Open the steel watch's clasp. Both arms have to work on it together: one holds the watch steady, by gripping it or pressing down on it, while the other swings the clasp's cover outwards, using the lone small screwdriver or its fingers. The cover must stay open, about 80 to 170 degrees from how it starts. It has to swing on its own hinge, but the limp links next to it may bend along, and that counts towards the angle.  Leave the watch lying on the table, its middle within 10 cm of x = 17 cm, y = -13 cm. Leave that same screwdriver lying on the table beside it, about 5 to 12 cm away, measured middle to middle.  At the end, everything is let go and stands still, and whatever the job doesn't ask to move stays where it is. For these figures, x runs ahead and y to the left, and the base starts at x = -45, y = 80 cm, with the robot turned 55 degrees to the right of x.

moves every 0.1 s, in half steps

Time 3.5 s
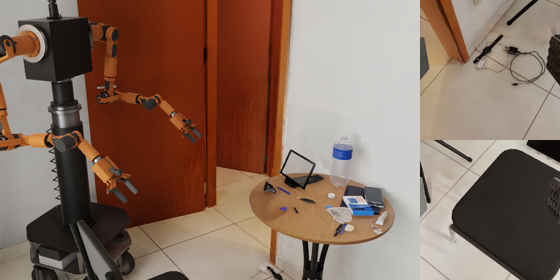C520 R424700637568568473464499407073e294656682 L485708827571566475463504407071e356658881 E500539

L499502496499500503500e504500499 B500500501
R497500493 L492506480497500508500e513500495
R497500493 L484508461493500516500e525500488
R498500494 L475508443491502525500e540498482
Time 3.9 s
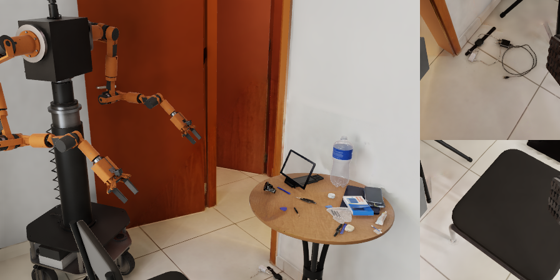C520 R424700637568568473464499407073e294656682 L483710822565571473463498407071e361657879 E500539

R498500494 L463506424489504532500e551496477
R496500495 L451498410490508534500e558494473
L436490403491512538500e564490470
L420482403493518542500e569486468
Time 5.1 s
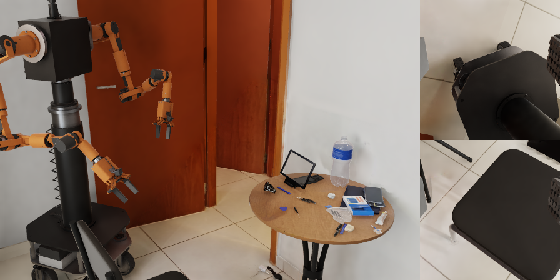C520 R424700637568568473464499407073e294656682 L437692785491594466443467425071e395647863 E500539

L489496500e506498498
hold
hold
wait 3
R504502505500498500500e504500500
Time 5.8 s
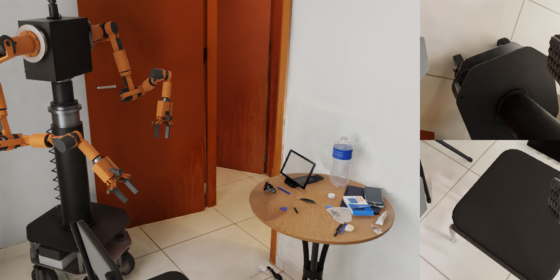C520 R424700637568568473464499407073e295656682 L436692785490594467442467425071e396647863 E500539

R509504522501492504500e511498500
R518506545505484507500e520498501
R527506569506474509500e529496502
R531504589507466508500e533494502
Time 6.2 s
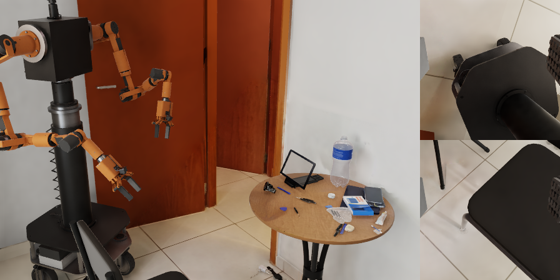C520 R428702648567572485479500402073e299655682 L436692785490594467442467425071e396647862 E500539

R537498608509460507500e540492503
R536488623509454505500e545490504
R534478635508448503500e549488504
R529468639508444499500e551486503
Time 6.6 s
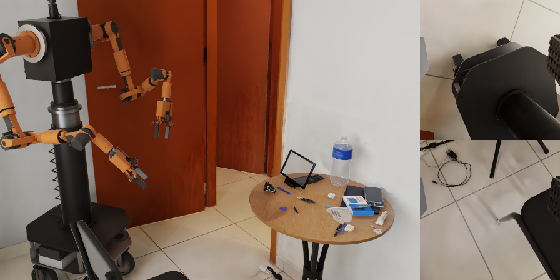C520 R435699674565575514516505401073e308653682 L436692785490594467442467425071e396647862 E500539

R525454643509440494500e553484505
R518444642510440492500e553482505
R510436634508440488500e551482503
R504432623507444484500e546482503
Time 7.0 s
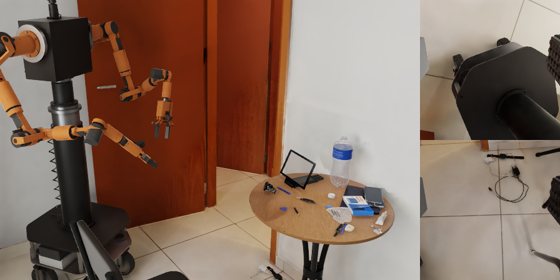C520 R437687704556569546559506419073e318649683 L436692785490594467442467425071e396647862 E500539

R496434609509450484500e541484505
R493438591509456484500e536484505
R492446572507464484500e529486503
R491458553504474488500e522490502
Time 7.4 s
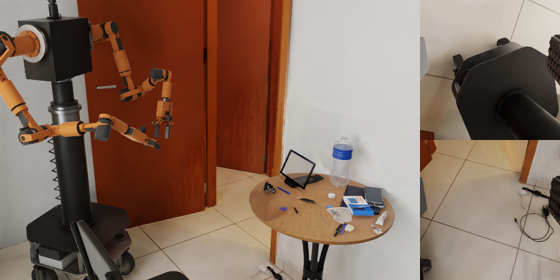C520 R436675722547560565581501441073e324647684 L436692785490594467442467425071e396647862 E500539

R495476530501484493500e513494501
R498492512501494497500e506496500
hold
hold
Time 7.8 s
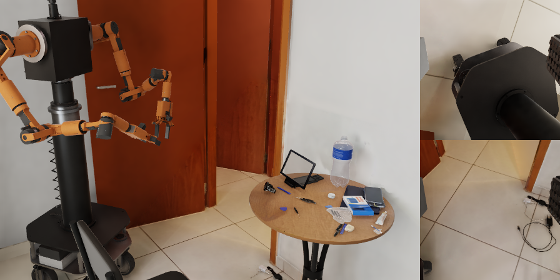C520 R435673724545559567583500445073e326646684 L436692785490594467442467425071e396647862 E500539

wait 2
B505502498
B509503496
B514505494
B517506494
B519507494
B519507493
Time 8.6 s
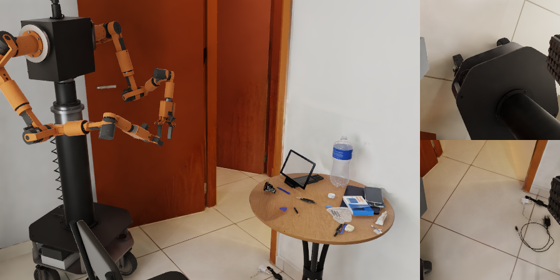C520 R439673723545559567583500444073e329646684 L440692784489594467442467426071e400647861 E500539

B519507493
B519507493
B519507493
B519508493
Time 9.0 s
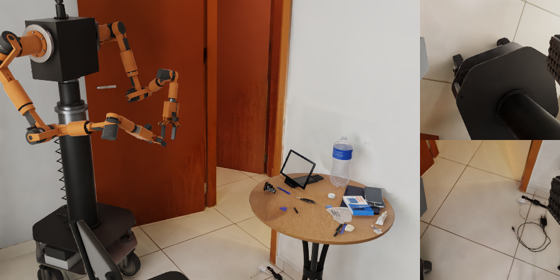C520 R443673721546559566582500443073e333646684 L445692782489594467441467427071e406647860 E500539

B519508493
B519508493
B519507493
B519507493
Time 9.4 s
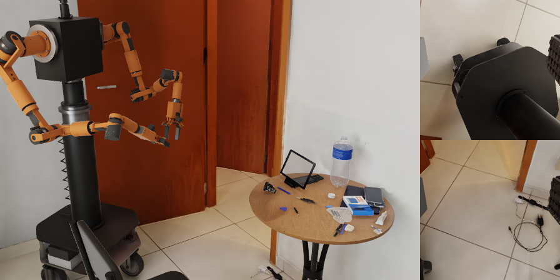C520 R447673719547559566581500442073e336646683 L450692780488594467440467428071e412647859 E500539

B519507493
B519507492
B519507492
B518507493
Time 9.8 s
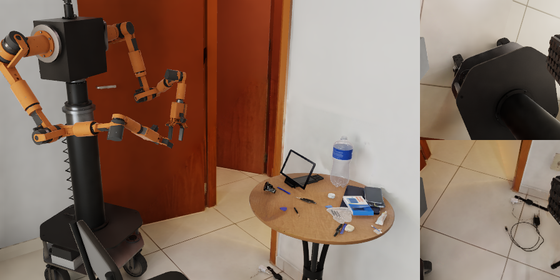C520 R451673717548559565580500441073e339646683 L455692778488594467438467428071e418647857 E500539

B518507493
B518507493
B519507493
B519508493
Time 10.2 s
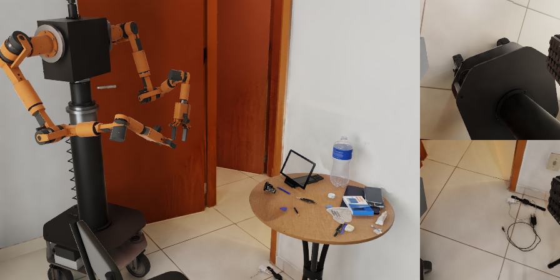C520 R455673715549559564580500439073e343646682 L460692776487594467437467429071e424647855 E500539

B519508493
B519508493
B519507493
B519507493
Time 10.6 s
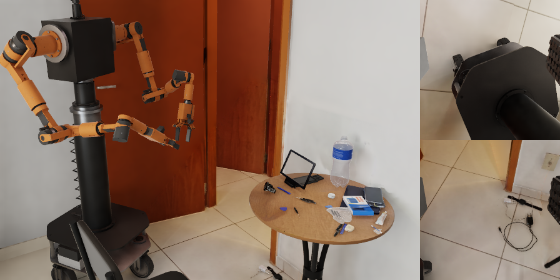C520 R459673713550559564579500438073e346646682 L464692774487594467437467430071e430647854 E500539

B519507493
B519507492
B518507493
B518507493
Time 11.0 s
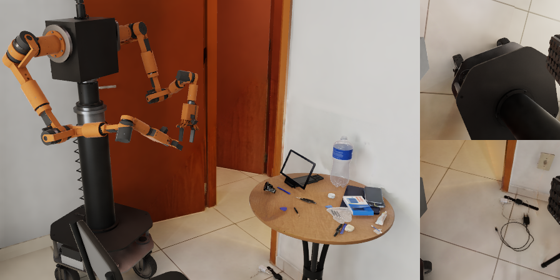C520 R462673711551559563578500437073e350646681 L469692771487594468435467431071e436647852 E500539

B518507493
B519508493
B519508493
B519508492
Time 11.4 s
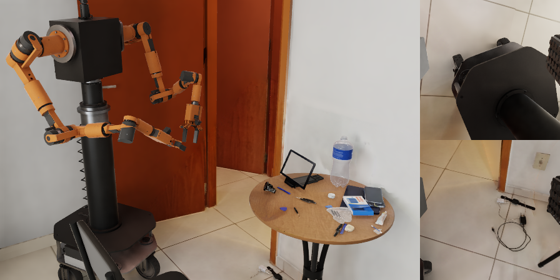C520 R466673709552559562577500436073e353646681 L474692769486594468435467432071e442647850 E500539

B519507492
B519507493
B519507493
B519507493
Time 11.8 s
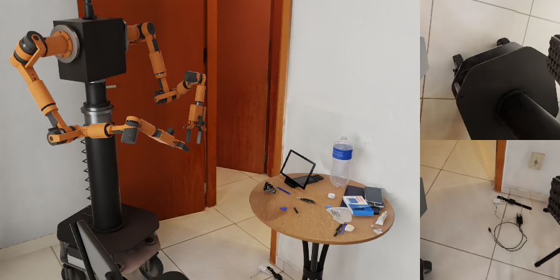C520 R470673706553559561576500435073e357646680 L479692767486594468434467433071e448647848 E500539

B519508493
B518508493
B518508493
B518507493
